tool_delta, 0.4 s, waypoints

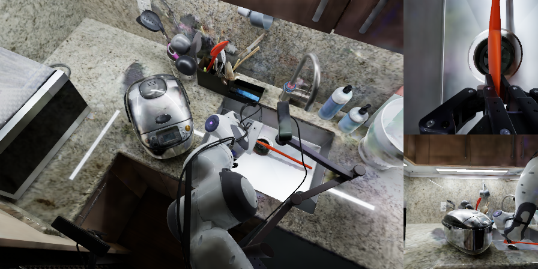R 237 1093 496, 60 79 16, -38 46 -80, 8. Camera 1008, 0 90 43, 100 0 0

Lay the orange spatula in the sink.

R494495508501499502492
